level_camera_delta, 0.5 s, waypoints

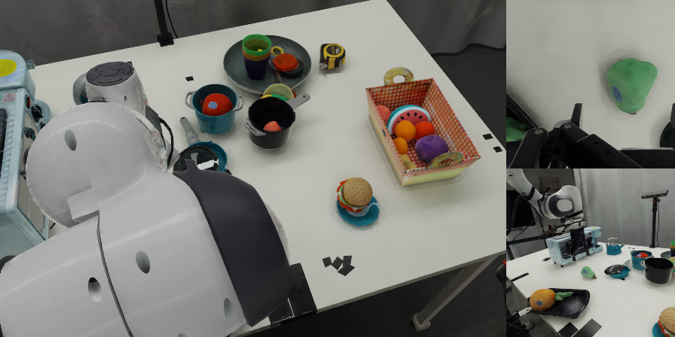R -213 805 483, -2 100 -3, -17 3 99, 86. Camera 926, 0 82 57, 100 0 0

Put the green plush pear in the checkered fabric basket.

R499497520503504497499
